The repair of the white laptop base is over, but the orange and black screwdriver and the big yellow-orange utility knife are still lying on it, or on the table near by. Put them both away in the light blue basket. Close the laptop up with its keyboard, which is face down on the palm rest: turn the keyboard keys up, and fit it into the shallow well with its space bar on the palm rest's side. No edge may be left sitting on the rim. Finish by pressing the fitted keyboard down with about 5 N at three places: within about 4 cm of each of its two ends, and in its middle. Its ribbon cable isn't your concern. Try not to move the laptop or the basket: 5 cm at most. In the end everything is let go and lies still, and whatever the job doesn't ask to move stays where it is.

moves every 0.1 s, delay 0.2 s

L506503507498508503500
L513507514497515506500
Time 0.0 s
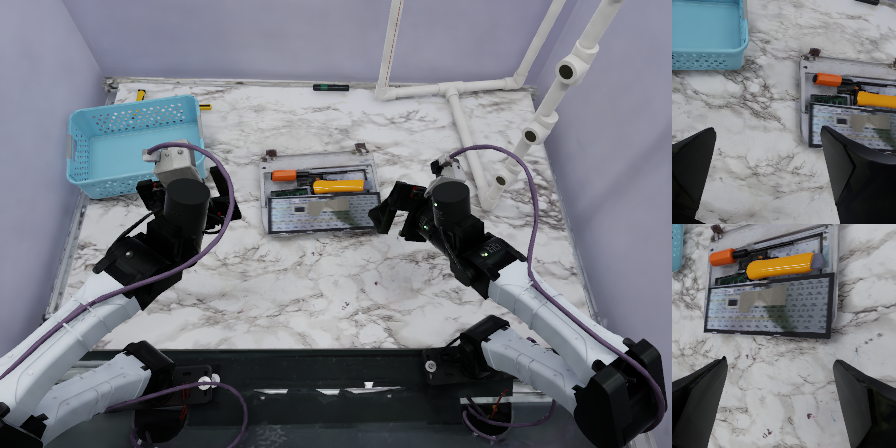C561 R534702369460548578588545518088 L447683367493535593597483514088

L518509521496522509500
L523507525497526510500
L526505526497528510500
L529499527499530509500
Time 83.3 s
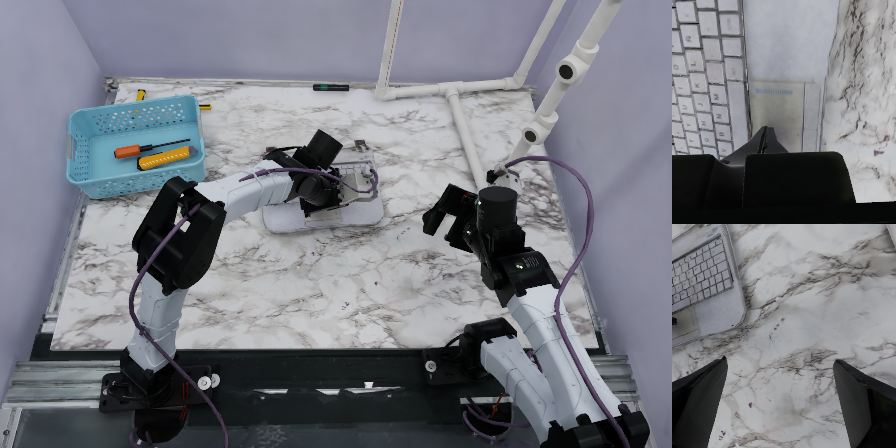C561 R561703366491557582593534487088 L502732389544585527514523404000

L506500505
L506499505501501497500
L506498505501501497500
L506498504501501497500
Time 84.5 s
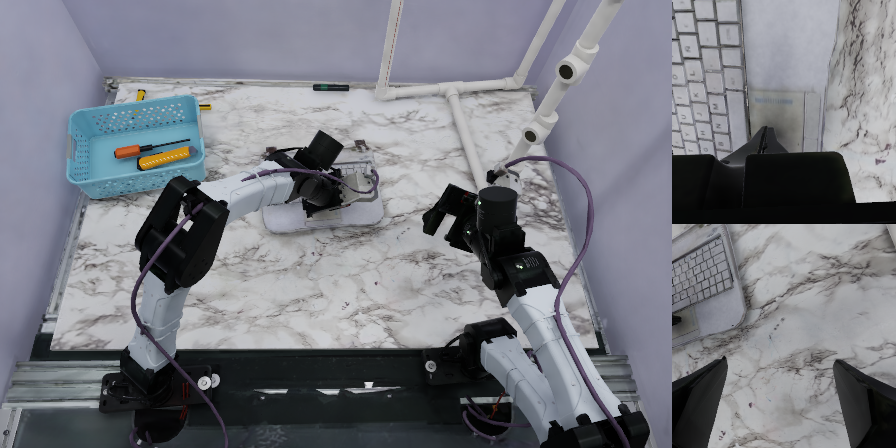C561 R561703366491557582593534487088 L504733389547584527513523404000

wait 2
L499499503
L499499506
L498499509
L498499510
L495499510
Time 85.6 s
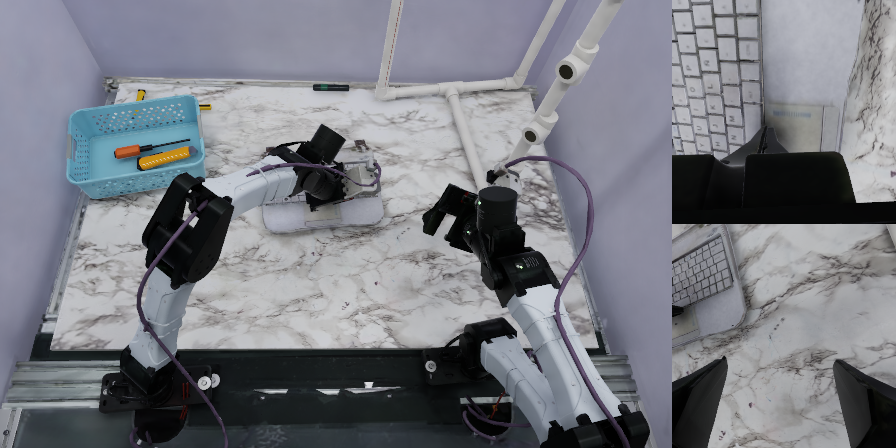C561 R561703366491557582593534487088 L505733394548583527514523404000

L492500507
L491500506
L491500502
L492500500
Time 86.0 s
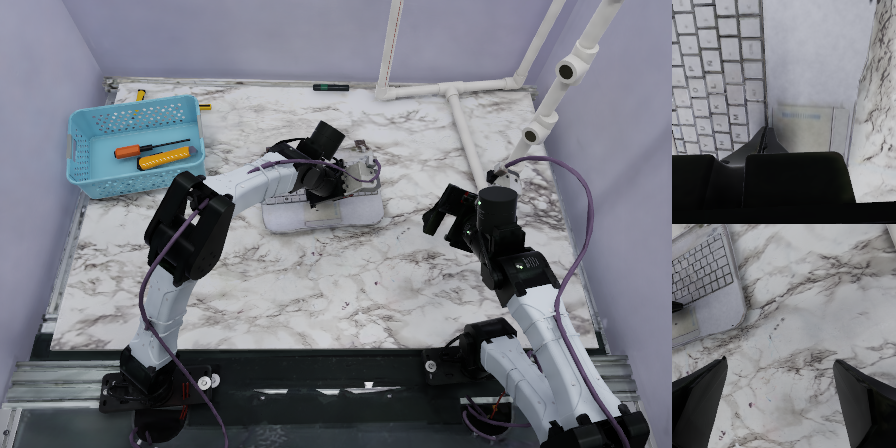C561 R561703366491557582593534487088 L505733396549583527514523404000

L493500500
L493500500
L493500500
L495500500
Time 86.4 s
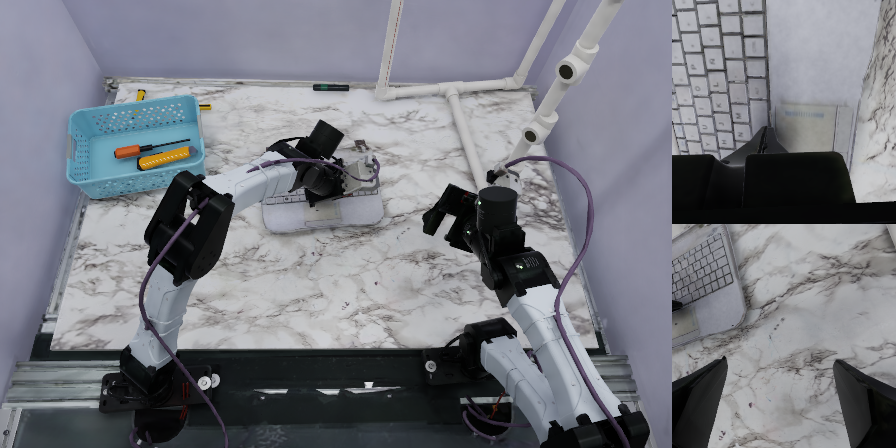C561 R561703366491557582593534487088 L505733396548583527513523404000

L496500500
L497500500
L498500500
hold
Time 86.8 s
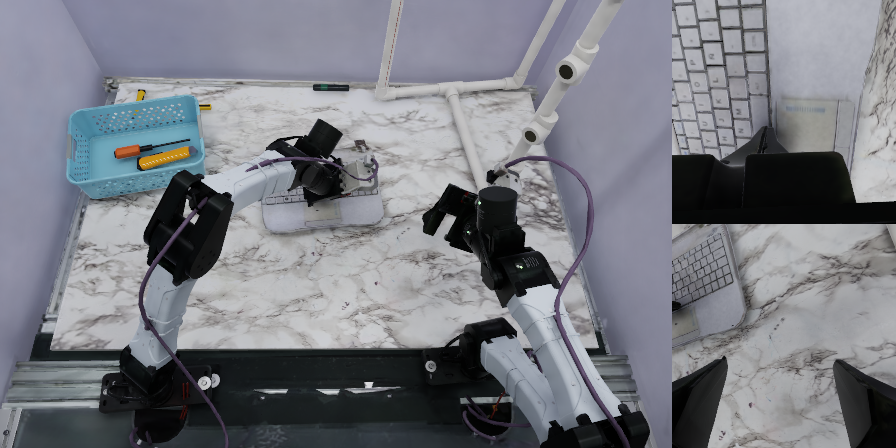C561 R561703366491557582593534487088 L504733396548584526513523403000

hold
hold
L497492504500499501514
L495484508500499501509
L494482515500500500511
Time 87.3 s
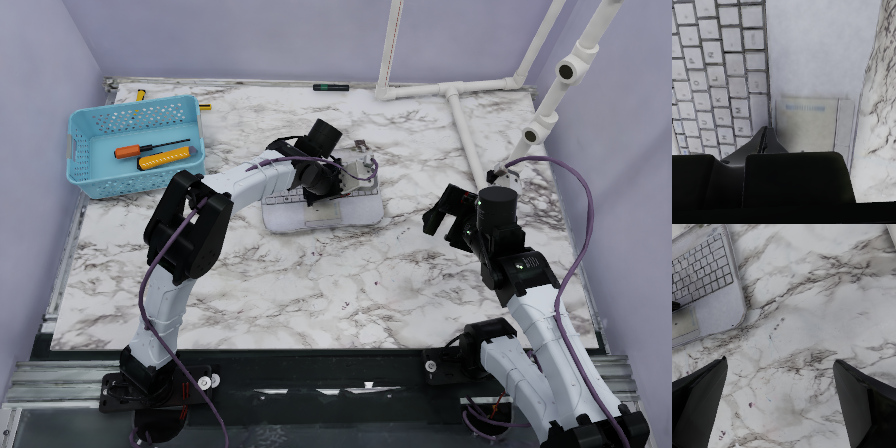C561 R561703366491557582593534487088 L503733395547584526513522403001

L494484520
L494495522
L495505520
L499508512
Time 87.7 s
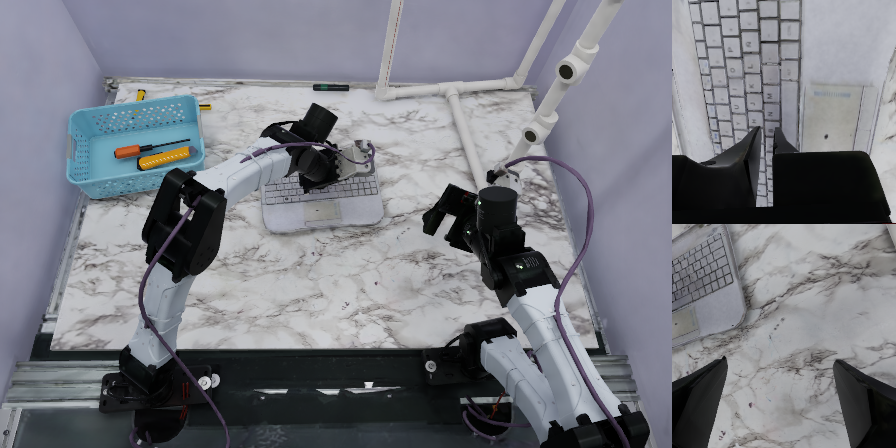C561 R561703366491557582593534487088 L500726403546584529515525404011

L503506503498503499500
L506502497499503498500
L510503497500503498500
L510508498500503497500
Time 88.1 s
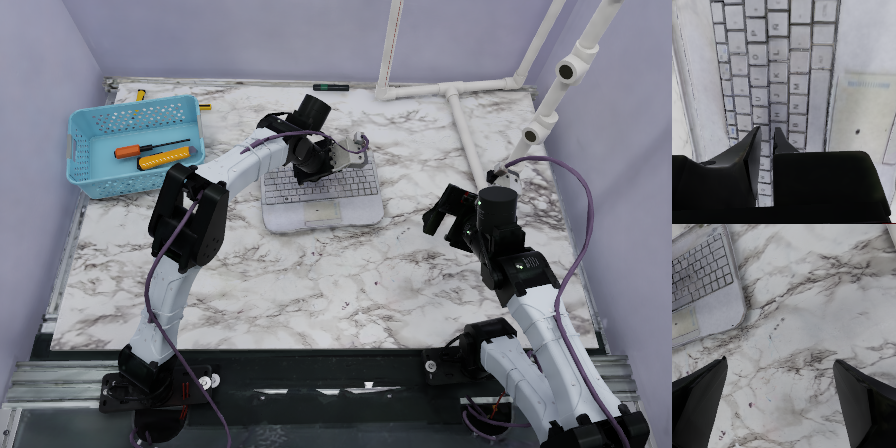C561 R561703366491557582593534487088 L497729406544586527515523404011

L510508498500503497500
L510512498500503497500
L510515498500503497500
L510517499500502497500
L509516497500502498500
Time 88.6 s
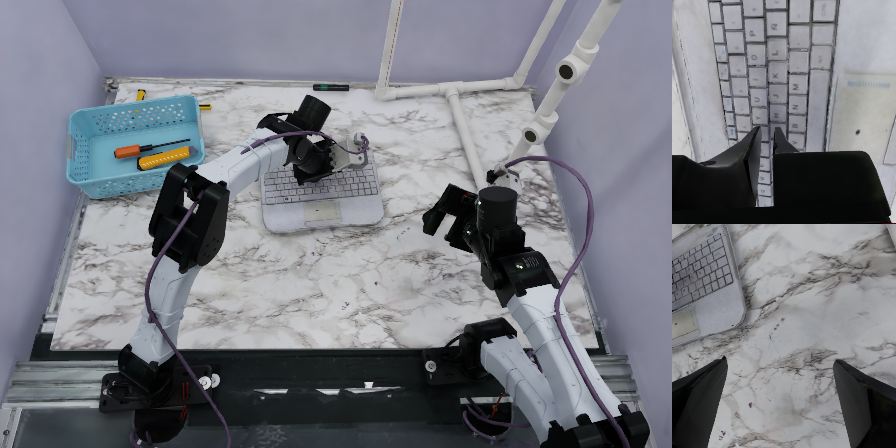C561 R561703366491557582593534487088 L498729407544585528515523404011

L509517497499502498500
L509517497499502498500
L509518497500502498500
L509517497500502498500
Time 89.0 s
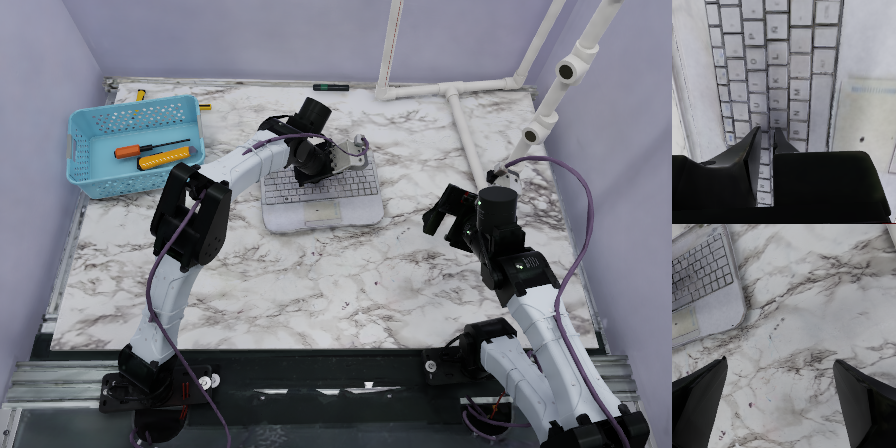C561 R561703366491557582593534487088 L498732407544585527515523404011

L509515496500502498500
L508514496499502498500
L508514495499503498500
L508514494499503498500
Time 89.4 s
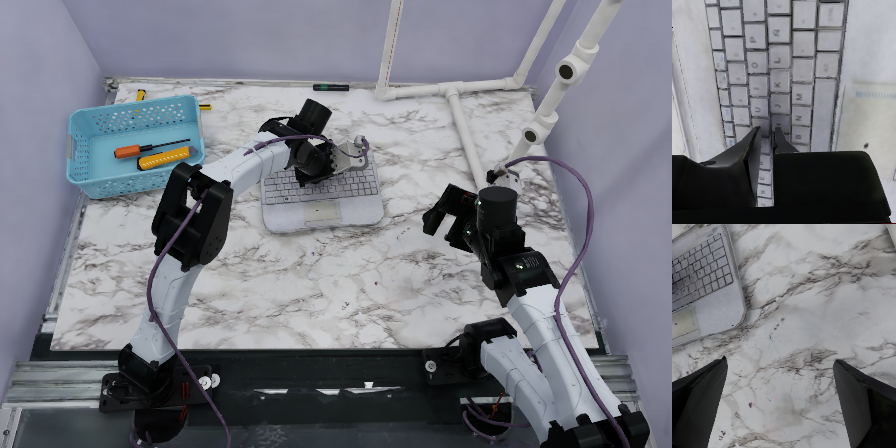C561 R561703366491557582593534487088 L499732408545585528515524404011

L508514494499502498500
L506514494498502499500
L506514494498502499500
L505514494498502499500
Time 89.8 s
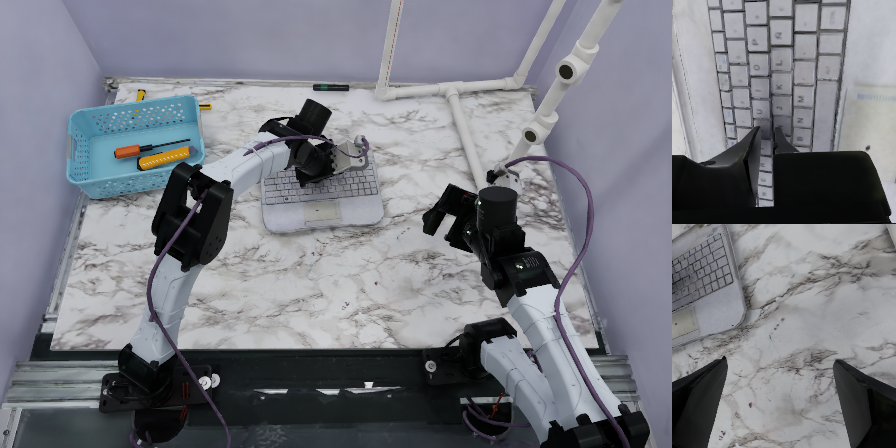C561 R561703366491557582593534487088 L499732408546584529515525404011

L506514493498502499500
L504514494
L503514494
L503514494
L503514494497501500500
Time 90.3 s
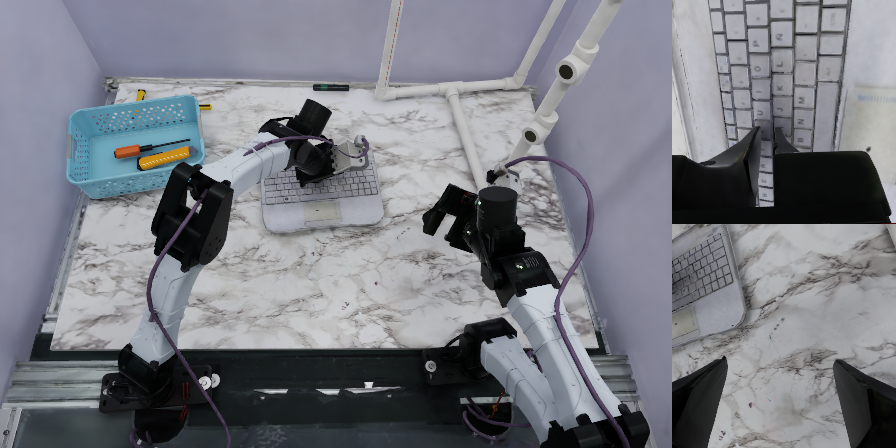C561 R561703366491557582593534487088 L499732408546584529515525404011

L503514494497501500500
L502514494
L502514494
L502514494
L503514494
L503514494497502500500
L502515497
L501517499
L501517500497501500500
L503517499497502500500
L503517499497502500500
L504517499497502500500
L503517499497501500500
L503517498
L502517498
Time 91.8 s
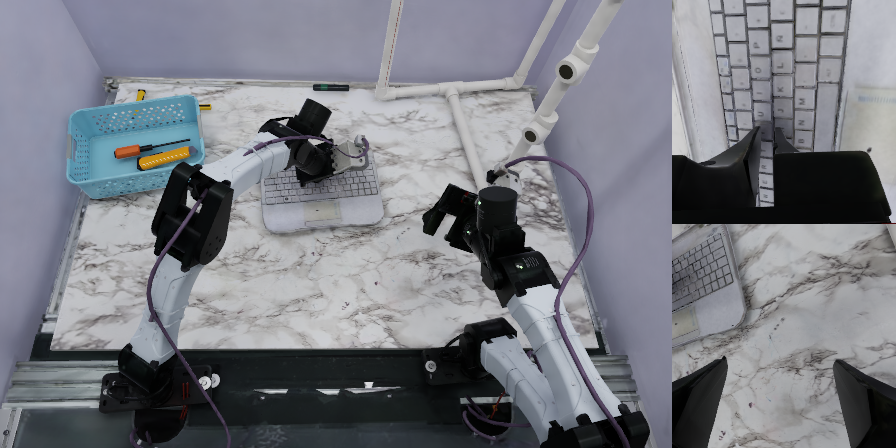C561 R561703366491557582593534487088 L499732408547584529514525404011

L503517498
L503517498
L502517498
L502517498
L503517498
L502517498
L502517498
R491503512497499498489 L500505498
R482505523495497496489 L498493499
R482504525496497496492 L498491499
R480501533497499496488 L491484497
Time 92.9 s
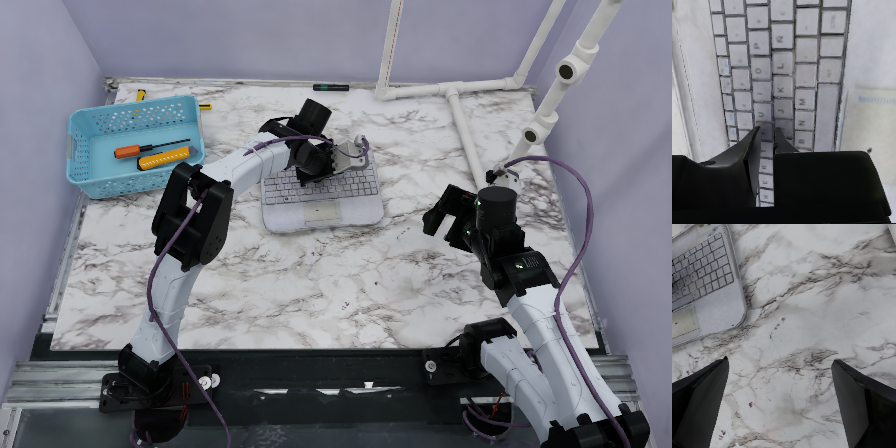C561 R559705367489560580594532489078 L499732408547584529514525404011

R481494537500500497488 L484476497
R483485535503501498491 L485475497
R482488537502501498488 L472473495
R482492534501501497489 L463470492
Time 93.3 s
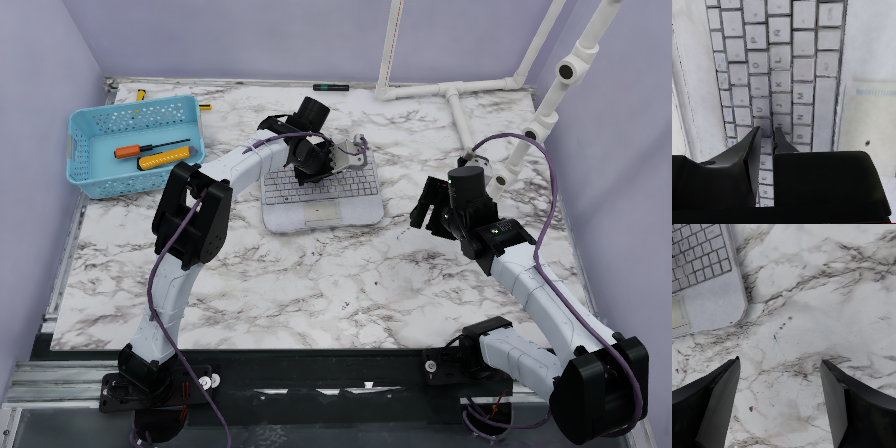C561 R552709375489568572596526491066 L497732408546585525513522403011

R482493533501500497492 L461470490
R479496535499500496488 L458471489503501498500
R479497536498500496489 L461472490504502497500
R482495532499500496492 L471476491504503497500
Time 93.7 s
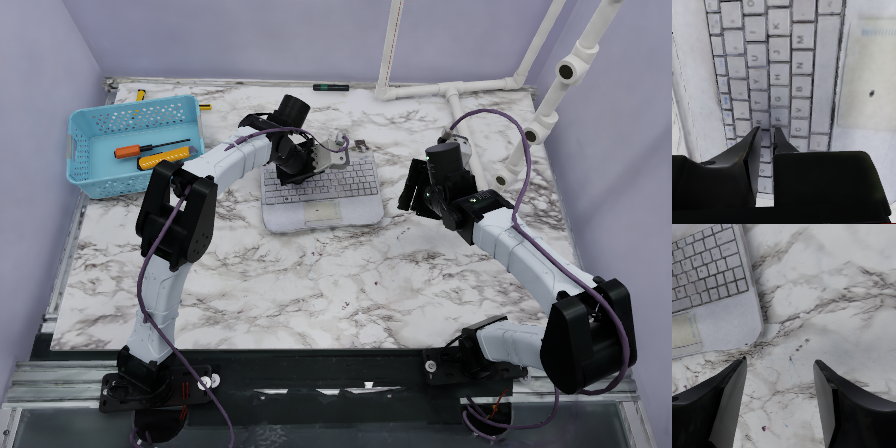C561 R547711383490571569597522492052 L485730406544586524515520403011

R481498533498500496488 L479479496505503496500
R481501532497499495488 L486482499505503496500
R484499527497499495491 L492485498505503496500
R483503527495498494488 L497488499505502497500
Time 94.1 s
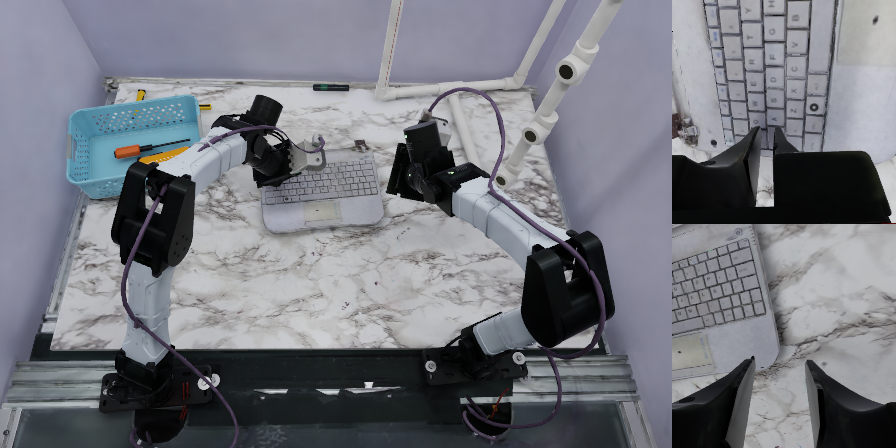C561 R540711394490573567598519494033 L475730403544587523514519403011

R483505525494498493489 L501489502505502496500
R486503523495498493492 L504487503506502496500
R485508523494498492490 L504485504505501496500
R487511520492498491490 L503484503505501497500
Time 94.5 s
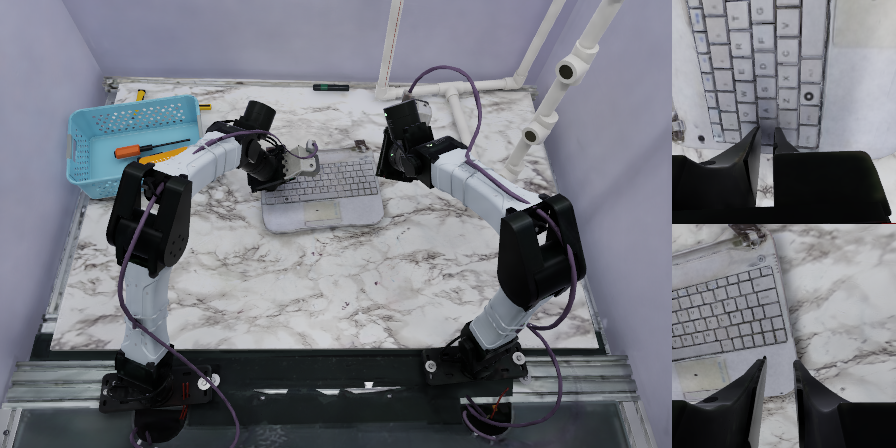C561 R532712404491576564599516495022 L473733402544587523513519403011

R491507515494498492493 L503484503504501497500
R493512512493498492495 L503490502504501497500
R497516506492498492495 L502495501504501497500
R499510506494499493500 L502496501503501498500
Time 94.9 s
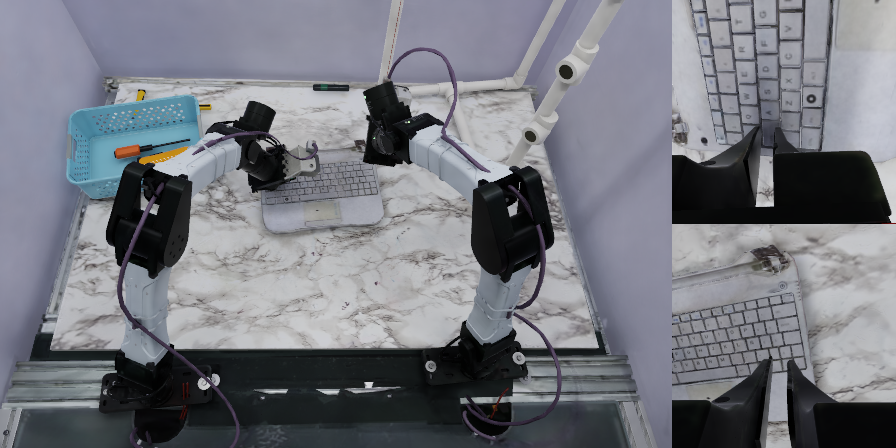C561 R527715410492580559599512497012 L474733402545586524513520403011

R500515503495499493500 L502499501502501498500
R503516497494499493500 L502502502
R502515499495500494500 L502505502
R502511500497500495500 L502505501
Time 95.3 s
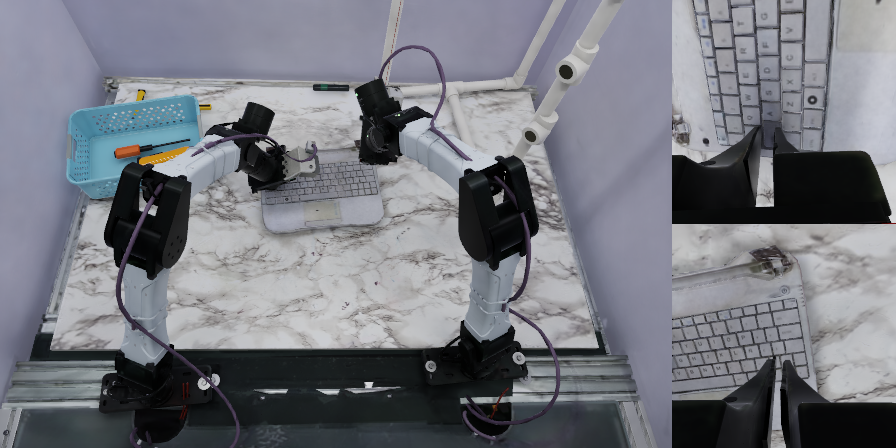C561 R526719412495583555600508497007 L474733403546585526513522403011

R503509499497500495493 L501507500
R504507499498500495493 L501508500
R504508499497500495500 L501510499
R503511499497500495500 L501512499
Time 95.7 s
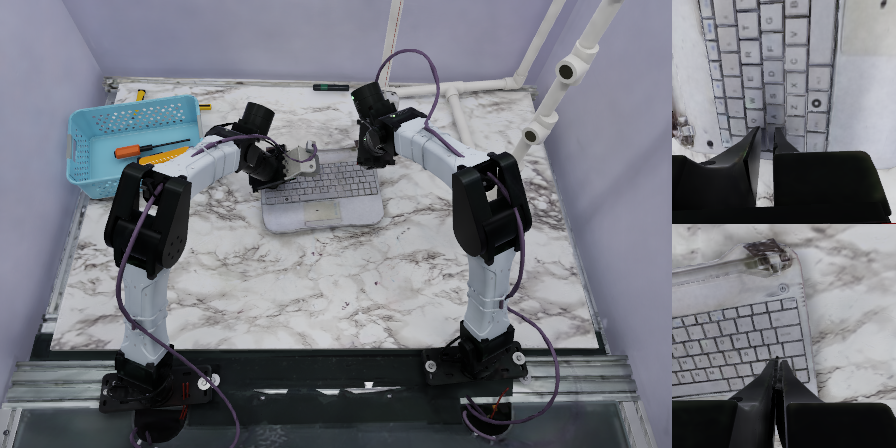C561 R526722413496585553600507497000 L475733404547584527513523404011

R503511499497500495500 L500513499
R503509499497500495500 L500514498
R503505499498500496500 L500514498
R503502499499500496500 L500514497
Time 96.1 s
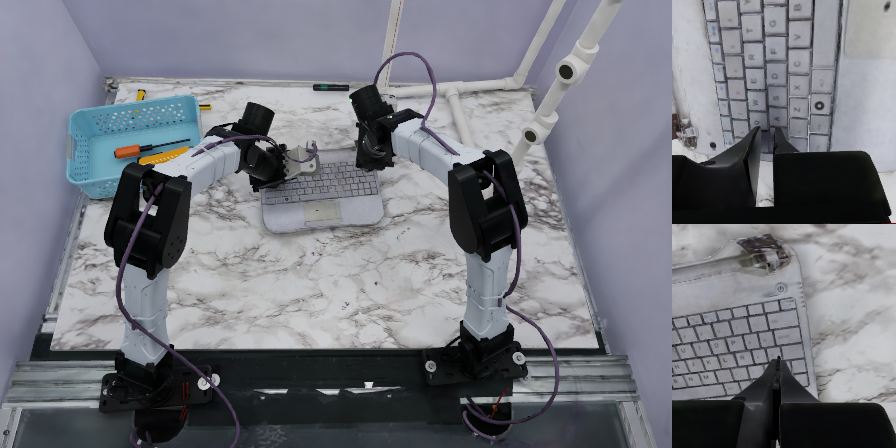C561 R526726412497586550600505497000 L475733404548583528513525404011

R503500499499500497500 L499514497
R503500499499500497500 L499514497
R503500499499500497500 L499514496
R503500499499500497500 L499514496
R503500499500500497500 L499514496
R503501499 L499514496
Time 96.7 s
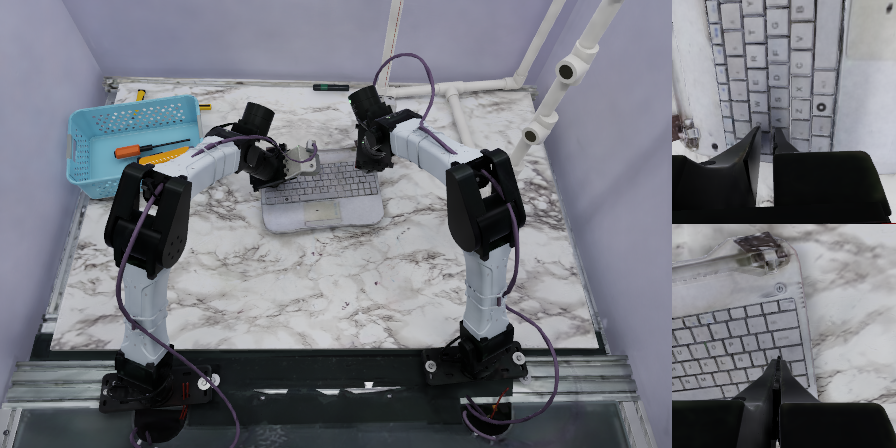C561 R526726412498587550600504497000 L475733405548583528513525404011

R502501499 L499514496
R501501499 L499514496497500501500
L499514496497500501500
L499514496497500501500
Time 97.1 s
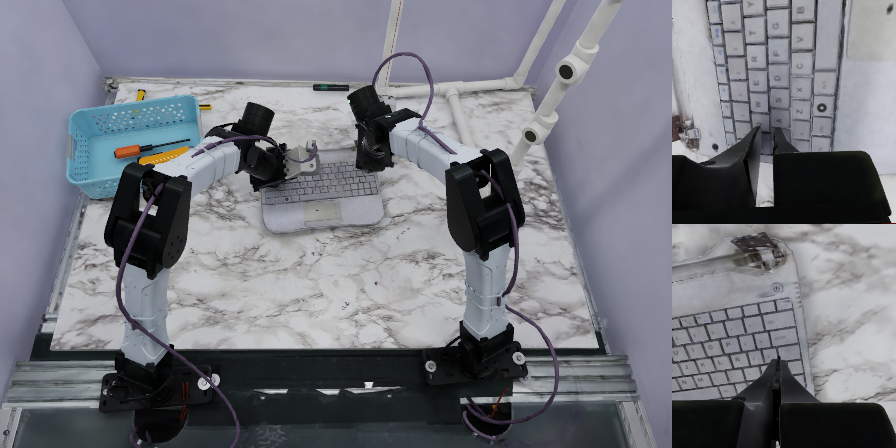C561 R526726412500587550600502497000 L475733405548583528513525404011

L498514496497500501500
L498515498497500501500
L499515500497500501500
L499515500497500501500
L499515500497500502500
R499506500498500499500 L498500500497500502500
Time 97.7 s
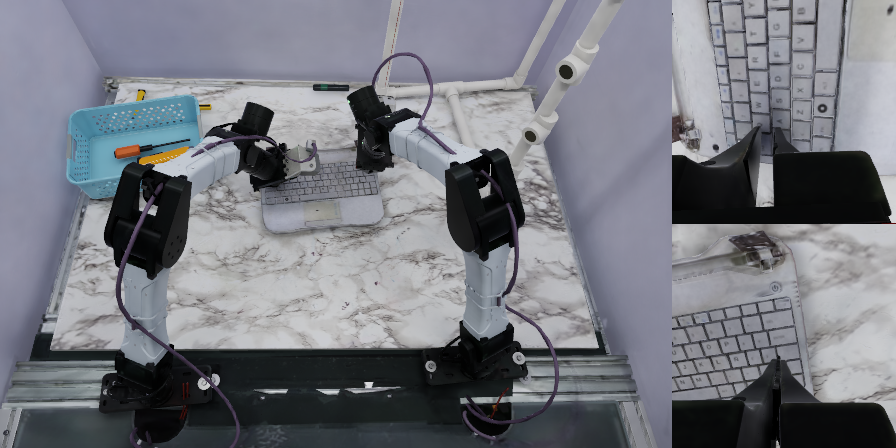C561 R527726412500587550600502497000 L475733405549583528513525404011

R498512500497500499500 L497485499497500502500
R498517500496500498500 L496471495497500502508
R498518499496500498500 L495457492498499502508
R498511500 L495458492499499501506
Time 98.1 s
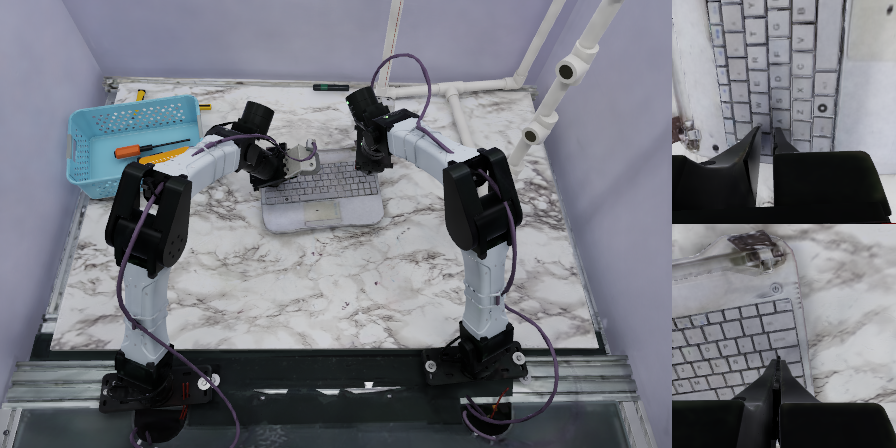C561 R526729412501588548600500497000 L475732405548584526513523404014

R498507501 L494447489501499500523
R498506502 L493438487504499499523
R498509502499500500500 L493431486505499499516
R498509502 L496439492506499498500
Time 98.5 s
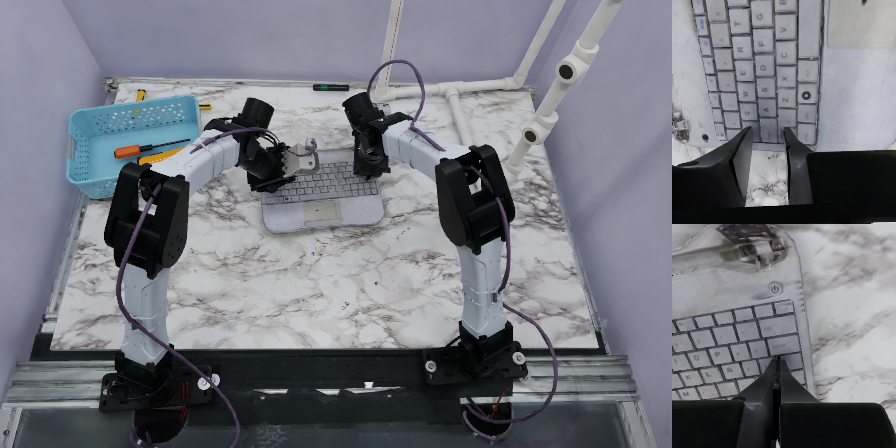C561 R526733412502589546600499498000 L473728400546586521512517402041

R498510502 L496447492505500499528
R498512501 L496455491504500499528
R499513500 L495458489503500500520
R499514500 L496456491505499499500
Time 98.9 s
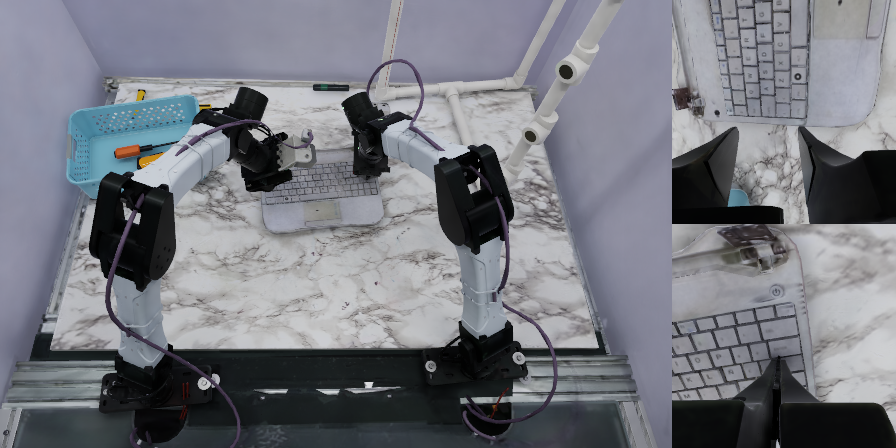C561 R526733412502589546600499498000 L472719397547586522512519403069

R499515500 L497455493506499499500
R499515500 L498457494506499498500
R499516500 L497461494505500499500
R498516500 L498463494505500499500
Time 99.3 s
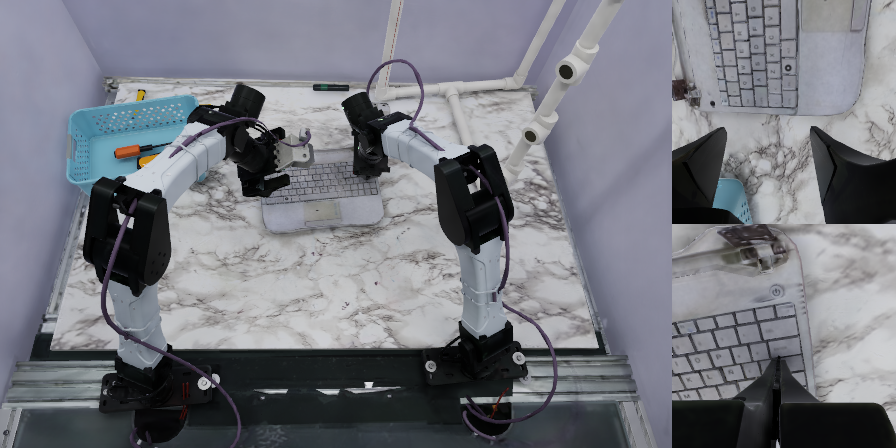C561 R526733412502589546600499498000 L471714395547586523513519403070

R498517500 L498464494505500499500
R499518500 L498463496505499499500
R499518500 L499464497505499499500
R499518500 L499466498505499499500
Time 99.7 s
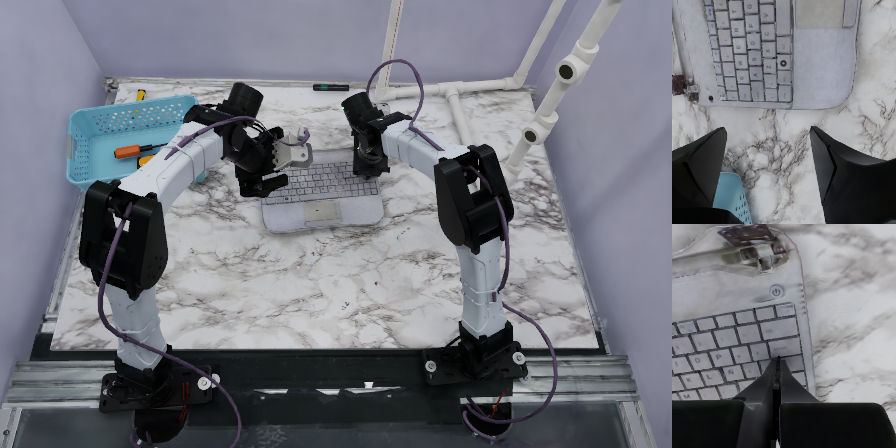C561 R526733412503589546600498498000 L471713393546586522513518402070

R499518500 L500468500506500499500
R499517500 L500468500506500498500
R499518500 L500468501506500498500
R498517500 L500468501506500498500
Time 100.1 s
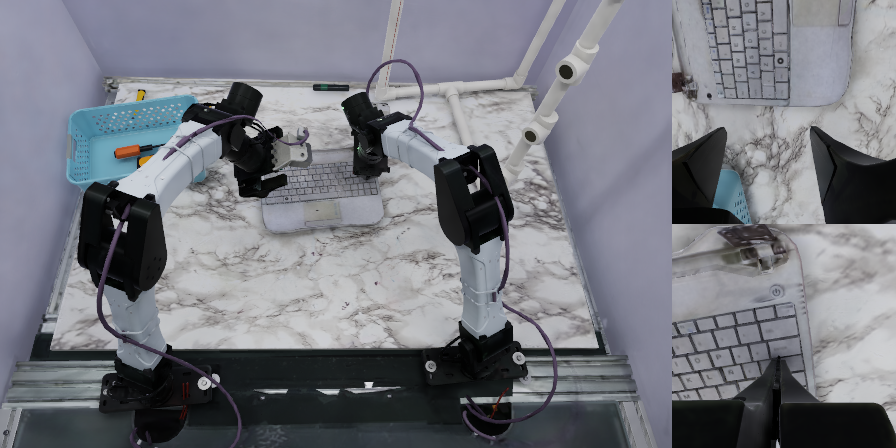C561 R526733412503589546600498498000 L470712392546586521512517402070

R499518500 L501471501506499498500
R499518500 L500480501505500499500
R499518500 L500494500
R499518500 L500505500
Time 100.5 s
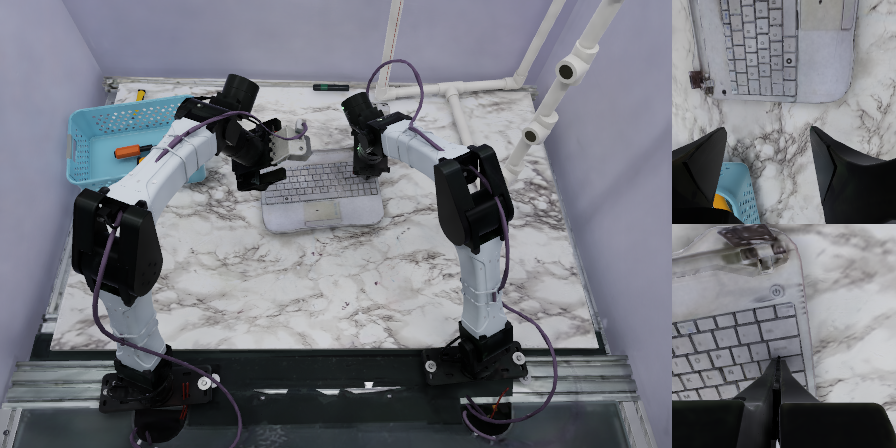C561 R526733412503589546600498498000 L471703393548583527513524404070

R499517500 L500508500
R499518500 L500508501
R499518500 L500508501
R499517500 L500507501
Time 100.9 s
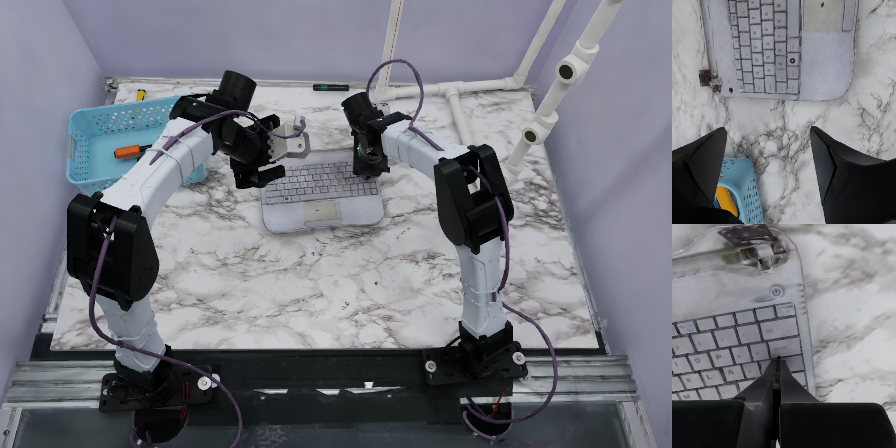C561 R526733412503589546600498498000 L470702393548583527513524404070

R499517500 L499507501
R499518500 L499507501
R499518500 L500505501
R499517500 L500502500
R499518500
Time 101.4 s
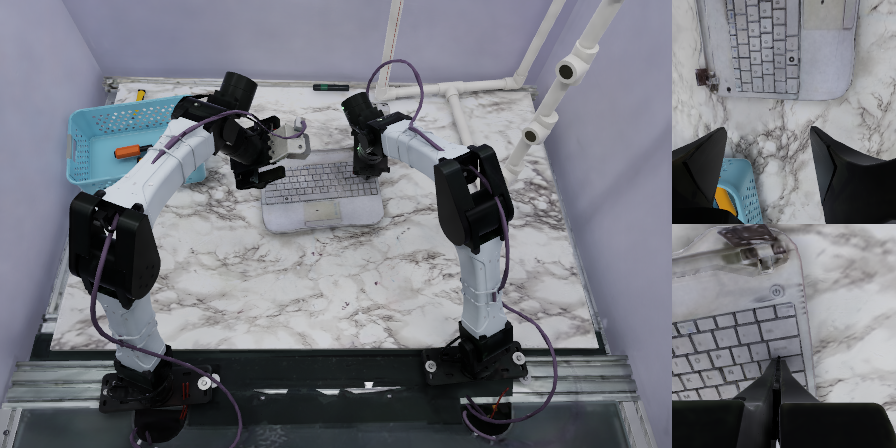C561 R526733412503589546600498498000 L470704393547584526513523404070

R499518500
R499518500
R499502499
R499487499
R503472494499500501514
R506458489499500501511
R513447478499500501538
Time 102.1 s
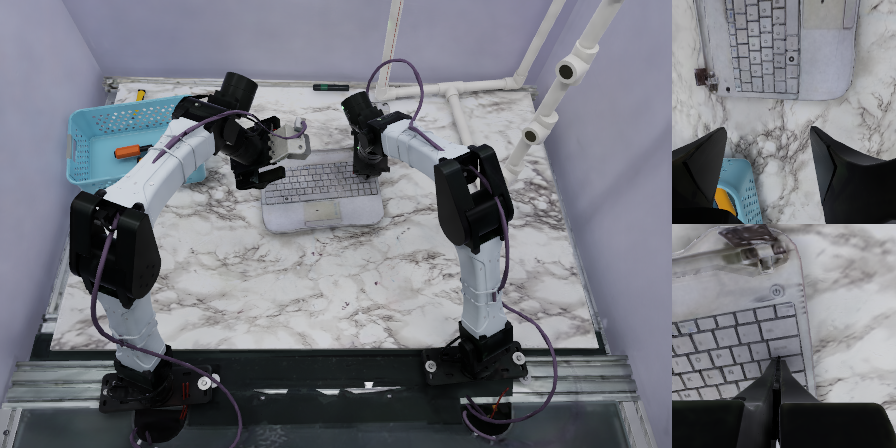C561 R526731413503589546600498498001 L470704393547584527513523404070

R518434470501500502527
R522422466503500503540
R518438473503500503533
R523448467501501502526
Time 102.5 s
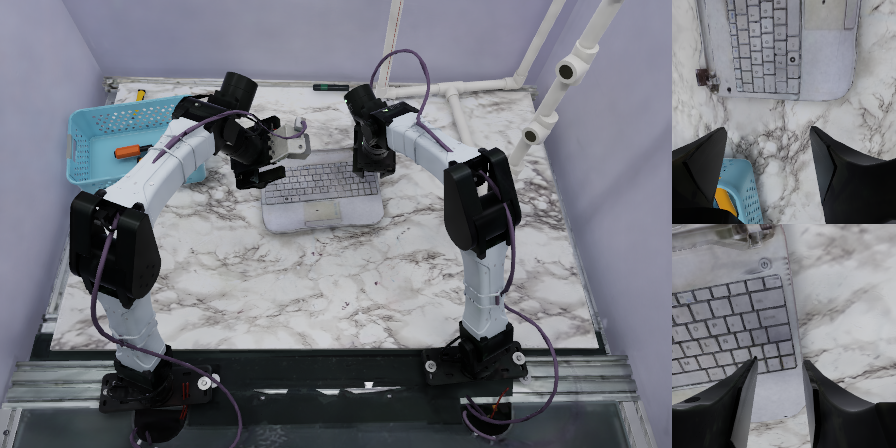C561 R529718407503589545600497498043 L470704393547584527513523404070

R519475474497501500509
R515489479496501499500
R510494486
R508495491
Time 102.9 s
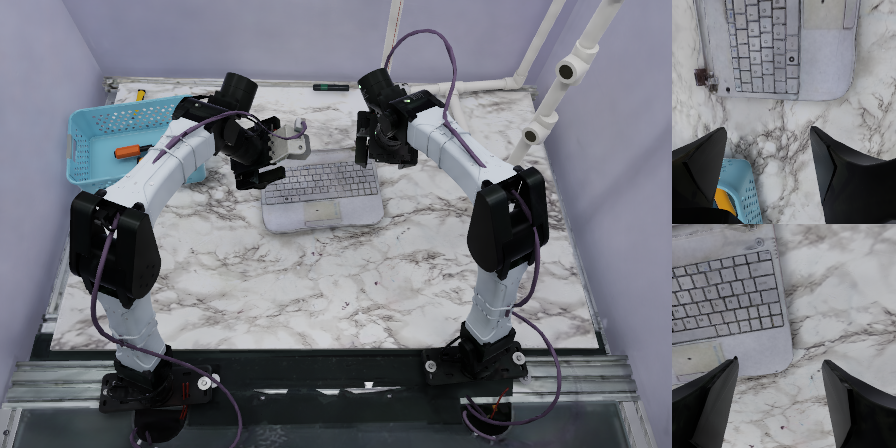C561 R532707401502589546600498498069 L470704393547584526513523404070

R507495493
R507494494
R506494494
R504493497
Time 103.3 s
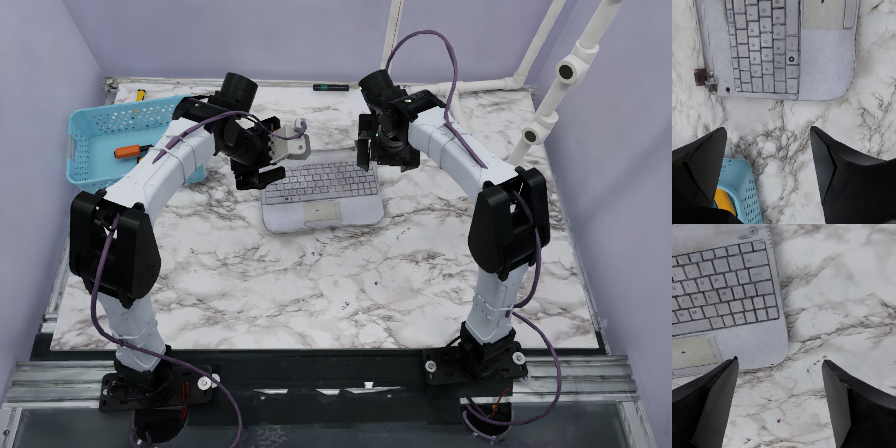C561 R533707399503589545600497498069 L470704393547584526513523404070

R501494499
R499498500
R498502500
R498503500
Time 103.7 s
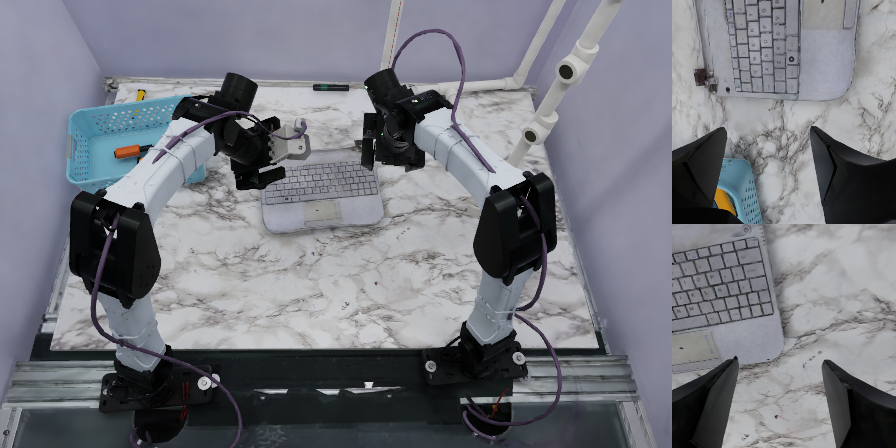C561 R534705399503589546600498497069 L470704393547584526513523404070

R498503500
R498503500
R499502500
R499503500
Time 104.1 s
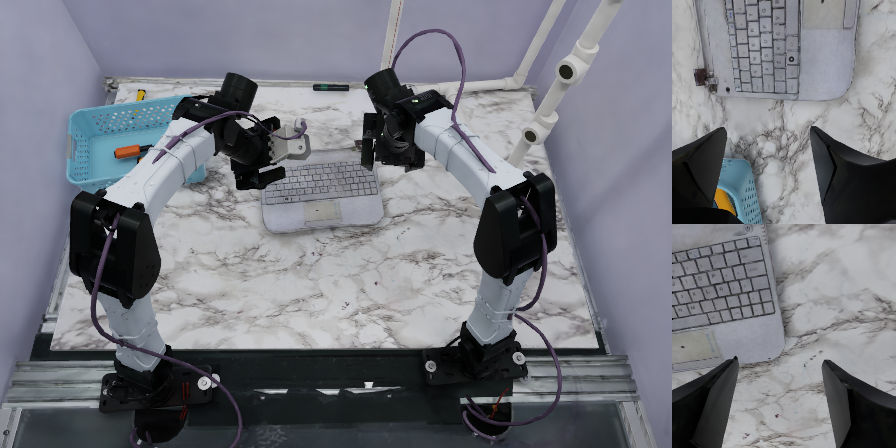C561 R534705398502589546600499497069 L470704393547584526513523404070

R499503501
R499502501
R500502501
R500502501
R500502501
R499502500
R499502500
R500502501
R500502501
R500502501
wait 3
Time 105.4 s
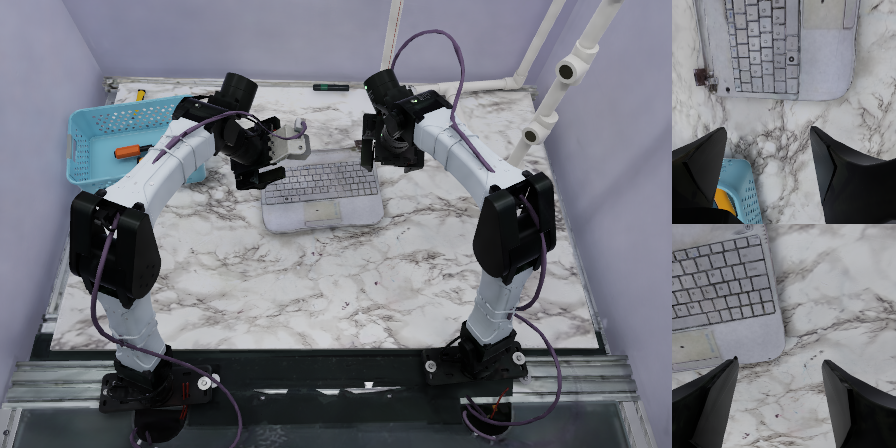C561 R534705398502589545600499497069 L470704393547584526513523404070

done
